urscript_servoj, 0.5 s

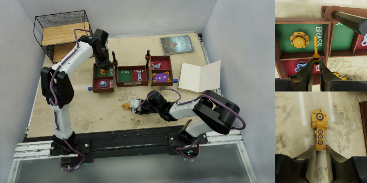R joints 48 80 15 31 -16 -37, 193 -51 34, 33 78 -54, 92 -13 37, 22. L joints -25 120 109 -59 -2 -27, 407 103 131, 31 -11 -94, 3 -99 13, 11. Camera -166 -35 902, 47 -3 -88, -8 -100 -1
servoj([0.8398, 1.3909, 0.2618, 0.5488, -0.2758, -0.6416]) # right
rq_move(193) # right
servoj([-0.4369, 2.0881, 1.9001, -1.0361, -0.0380, -0.4775]) # left
rq_move(222) # left

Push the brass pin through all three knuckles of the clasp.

servoj([0.7733, 1.3972, 0.3103, 0.4578, -0.3843, -0.5239]) # right
rq_move(255) # right
servoj([-0.4366, 2.0917, 1.9046, -1.0413, -0.0369, -0.4776]) # left
rq_move(255) # left
